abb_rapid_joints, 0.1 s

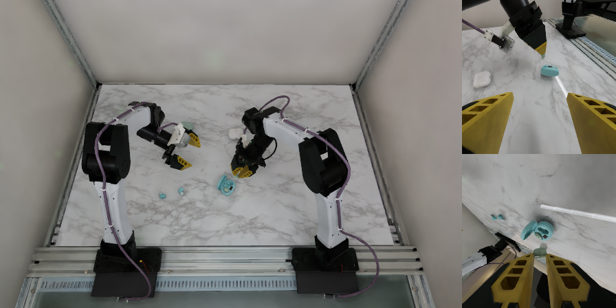R joints 30 120 90 -68 -38 24, 269 -35 76, -39 49 -78, -9 -86 -50, 19. L joints -6 123 87 -74 61 112, 322 113 109, -28 -85 -44, -95 31 0, 76. Camera -164 1 956, 50 -1 -86, -1 -100 1
T_ROB_R: MoveAbsJ [30.1,120.1,89.6,-67.7,-38.1,24.4], vmax, fine, tool0;
T_ROB_R: g_MoveTo 19.1;
T_ROB_L: MoveAbsJ [-6.4,122.8,87.3,-74.3,61.1,112.3], vmax, fine, tool0;
T_ROB_L: g_MoveTo 76.4;

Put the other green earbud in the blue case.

T_ROB_R: MoveAbsJ [31.1,122.0,89.9,-68.2,-38.6,26.4], vmax, fine, tool0;
T_ROB_R: g_MoveTo 15.4;
T_ROB_L: g_MoveTo 76.8;
